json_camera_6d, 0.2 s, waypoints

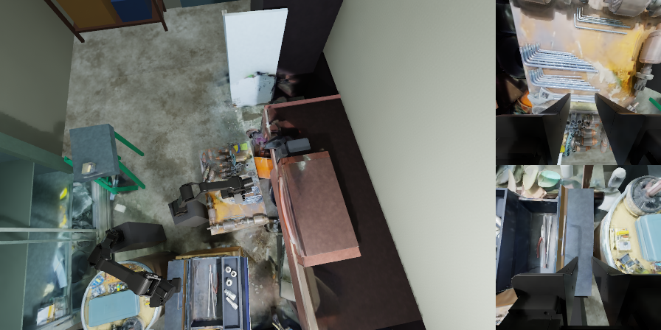R -409 621 1032, 2 67 74, -100 7 -5, 20. L -72 176 1330, -1 32 95, -97 24 -10, 37. Camera 1458, 0 -31 -95
{"right": {"position": [-0.409, 0.621, 1.032], "rotation": [0.086, 0.739, -0.668, -0.996, 0.075, -0.045], "gripper": 0.020}, "left": {"position": [-0.072, 0.176, 1.330], "rotation": [0.258, 0.916, -0.306, -0.966, 0.240, -0.096], "gripper": 0.037}}

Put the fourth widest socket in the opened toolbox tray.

{"right": {"position": [-0.409, 0.621, 1.032], "rotation": [0.086, 0.739, -0.668, -0.996, 0.075, -0.045], "gripper": 0.020}, "left": {"position": [-0.065, 0.119, 1.372], "rotation": [0.502, 0.820, -0.275, -0.865, 0.471, -0.176], "gripper": 0.038}}
